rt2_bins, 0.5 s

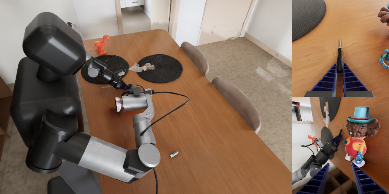R 321 152 186, 15 80 -59, -3 -59 -81, 56. L 370 383 16, 74 -27 -62, -34 -94 0, 15. Camera 147 -581 931, 24 65 -72, 93 -36 -1

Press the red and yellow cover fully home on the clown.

0 128 128 128 128 128 128 116 128 128 128 128 128 128 156
